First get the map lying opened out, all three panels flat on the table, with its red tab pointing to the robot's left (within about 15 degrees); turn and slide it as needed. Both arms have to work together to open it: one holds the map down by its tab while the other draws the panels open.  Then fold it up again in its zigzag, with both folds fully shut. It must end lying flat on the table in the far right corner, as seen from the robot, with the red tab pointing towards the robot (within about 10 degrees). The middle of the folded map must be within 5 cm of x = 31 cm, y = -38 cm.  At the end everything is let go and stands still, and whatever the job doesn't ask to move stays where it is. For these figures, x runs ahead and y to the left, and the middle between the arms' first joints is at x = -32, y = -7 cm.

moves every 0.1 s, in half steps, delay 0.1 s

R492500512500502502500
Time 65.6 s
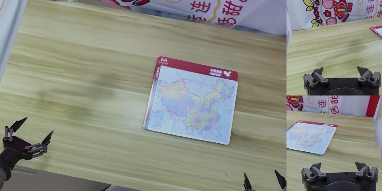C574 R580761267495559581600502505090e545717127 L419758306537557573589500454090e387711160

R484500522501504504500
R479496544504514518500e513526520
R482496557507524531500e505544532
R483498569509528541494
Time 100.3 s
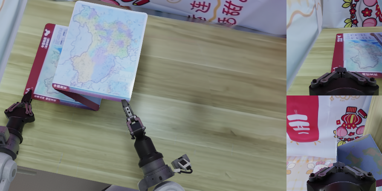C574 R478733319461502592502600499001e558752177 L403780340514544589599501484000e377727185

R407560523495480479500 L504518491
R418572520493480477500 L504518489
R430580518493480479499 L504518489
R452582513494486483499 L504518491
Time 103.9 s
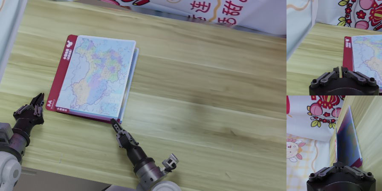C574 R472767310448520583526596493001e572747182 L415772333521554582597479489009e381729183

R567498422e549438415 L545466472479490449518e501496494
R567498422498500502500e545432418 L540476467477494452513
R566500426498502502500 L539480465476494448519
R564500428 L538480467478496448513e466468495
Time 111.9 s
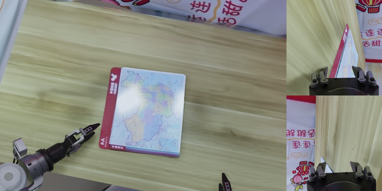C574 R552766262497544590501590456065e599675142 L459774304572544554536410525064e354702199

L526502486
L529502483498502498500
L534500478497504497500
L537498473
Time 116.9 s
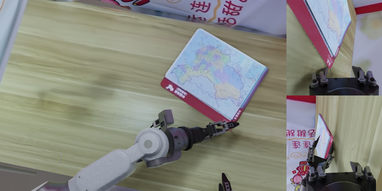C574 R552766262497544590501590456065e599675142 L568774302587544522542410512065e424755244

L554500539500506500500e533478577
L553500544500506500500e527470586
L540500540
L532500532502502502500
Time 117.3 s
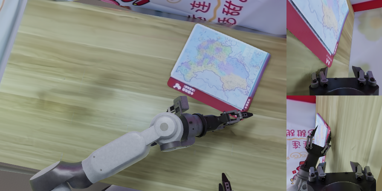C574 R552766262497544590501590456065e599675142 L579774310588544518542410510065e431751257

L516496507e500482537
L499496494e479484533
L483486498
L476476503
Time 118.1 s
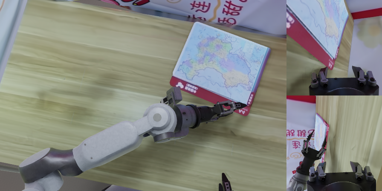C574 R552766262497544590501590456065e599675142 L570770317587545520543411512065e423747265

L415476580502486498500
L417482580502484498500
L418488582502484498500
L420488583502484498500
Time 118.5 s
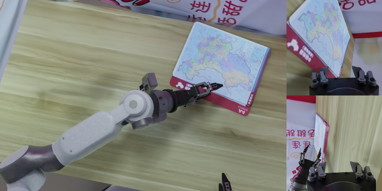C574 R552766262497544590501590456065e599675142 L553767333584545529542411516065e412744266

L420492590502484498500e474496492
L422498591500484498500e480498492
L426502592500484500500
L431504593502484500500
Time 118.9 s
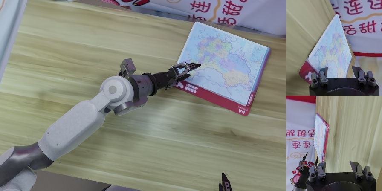C574 R552766262497544590501590456065e599675142 L537768350581545538540410520065e406743266

L452502580502490498500
L466506567502494498500
L484504549
L496506536e520502508
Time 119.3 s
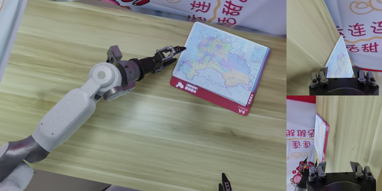C574 R552766262497544590501590456065e599675142 L528770365579544543538410522065e405741268

L504500518e517504504
L504492507
L501490504
L503490503
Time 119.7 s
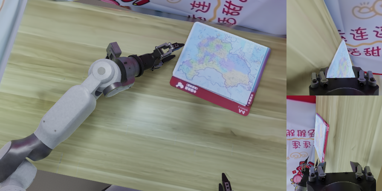C574 R552766262497544590501590456065e599675142 L528771367578544544538410522065e407741269

L503490503
L503490503
L500492502
L500494502
L502496502
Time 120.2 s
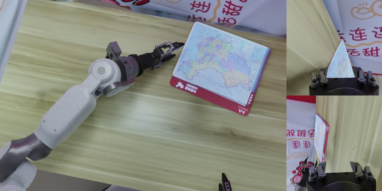C574 R552766262497544590501590456065e599675142 L528771368579544544538410522065e407741269

hold
hold
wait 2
L499506494
L495514489
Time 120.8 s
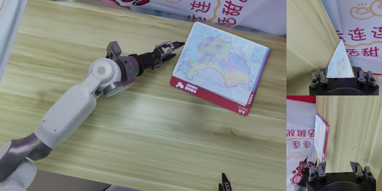C574 R552766262497544590501590456065e599675142 L528770368579543544537410522065e407741269

L497520484
L497522486
L503516487
L510510490
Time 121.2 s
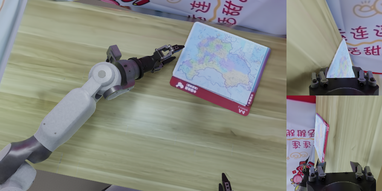C574 R552766262497544590501590456065e599675142 L528773366579543544537410522065e407742268

L519504485
L525504482498502502500
L534504476498504502500
L541504471500506500500
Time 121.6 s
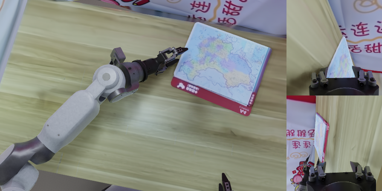C574 R552766262497544590501590456065e599675142 L532773364579543544538410522065e409743267

L550504466500506500500
L554504467500506500500
L562502466498506500500
L561504470498506502500
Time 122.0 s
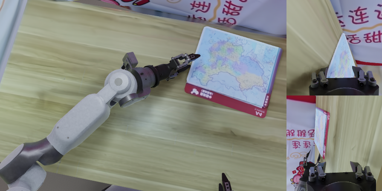C574 R552766262497544590501590456065e599675142 L542773358580543541538410520065e414744268

L563502470500506502500
L561504472500506500500
L549506479
L534504486
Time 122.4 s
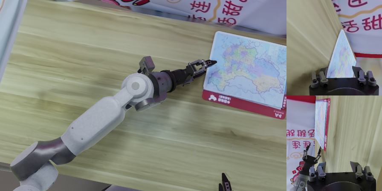C574 R552766262497544590501590456065e599675142 L555773352582543538539410519065e421745269

L507500496
L490498500e481488515
L470490503e464486512
L459482501
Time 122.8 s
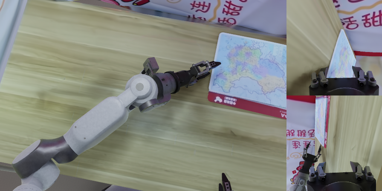C574 R552766262497544590501590456065e599675142 L556773351582543537539410520065e421744270

L442472488500496502500
L424468482500492502500
L429468475500492500500
L437470475500492500500
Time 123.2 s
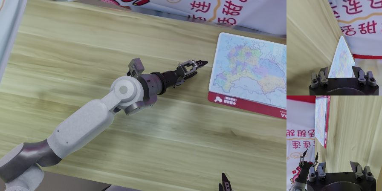C574 R552766262497544590501590456065e599675142 L543767350580544541539410521065e411743267

L454480477
L466486485500498500500e474504473
L482496492e490506482
L493502495
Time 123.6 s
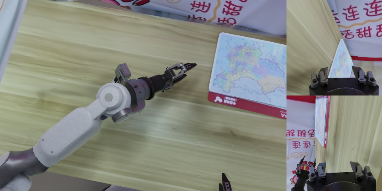C574 R552766262497544590501590456065e599675142 L535763347579544543538410522065e403743262

L498504498
L498504498
L498502498
hold
hold
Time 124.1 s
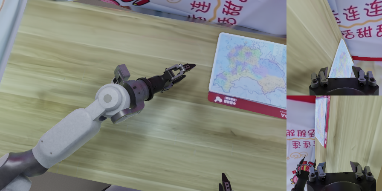C574 R552766262497544590501590456065e599675142 L534763346579544543538410522065e403744262

hold
hold
hold
hold
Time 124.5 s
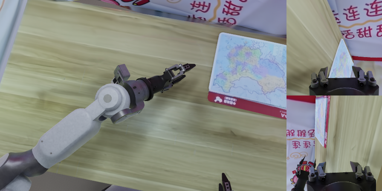C574 R552766262497544590501590456065e599675142 L534763346579544543538410522065e403744262

hold
hold
hold
hold
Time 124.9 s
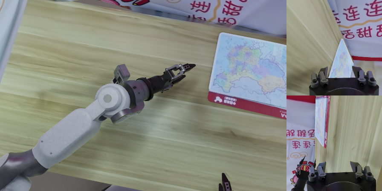C574 R552766262497544590501590456065e599675142 L534763346579544543538410522065e403744262

hold
hold
hold
hold
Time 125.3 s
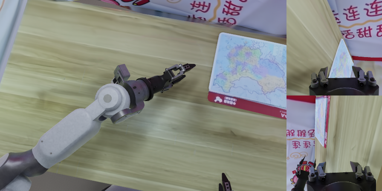C574 R552766262497544590501590456065e599675142 L534763346579544543538410522065e403744262

done
